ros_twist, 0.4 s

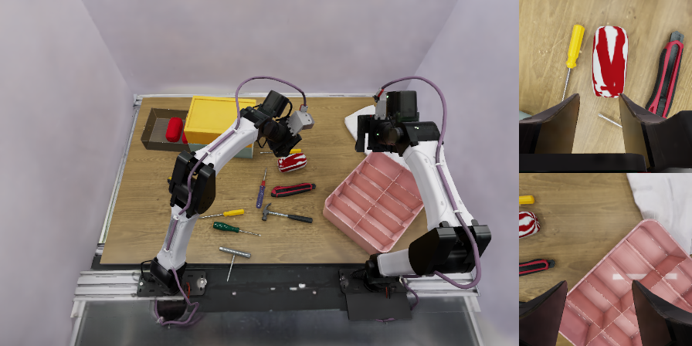R 348 -292 230, 63 2 -78, 2 -100 0, 69. L 414 -53 120, 22 -60 -77, -95 -32 -2, 41. Camera -165 43 961, 50 -1 -87, -1 -100 0

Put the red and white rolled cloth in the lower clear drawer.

right_twist: {linear: {x: 0.000, y: 0.000, z: 0.000}, angular: {x: 0.00, y: 0.00, z: 0.00}}
right_gripper: {position: 0.070}
left_twist: {linear: {x: -0.001, y: -0.002, z: -0.004}, angular: {x: 0.00, y: 0.01, z: -0.01}}
left_gripper: {position: 0.042}
